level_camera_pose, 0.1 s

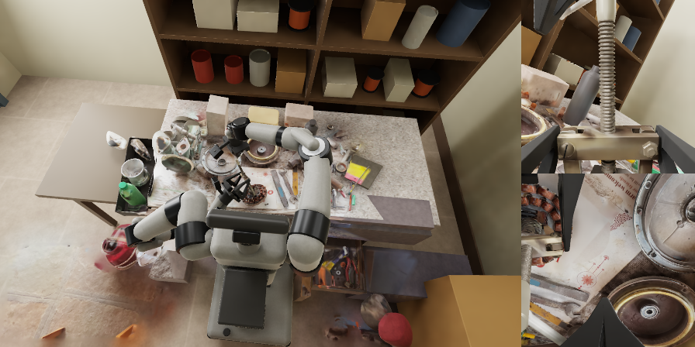R -77 986 624, 7 99 -8, -56 10 82, 0. L -53 1043 548, 68 -36 64, 48 -44 -76, 64. Camera 1178, 1 88 48, 100 -2 0
R481747406507599492444510582000 L487761387568464564548456424064

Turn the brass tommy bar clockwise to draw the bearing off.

R488743404508599493443511581000 L487761387568464564548456424023
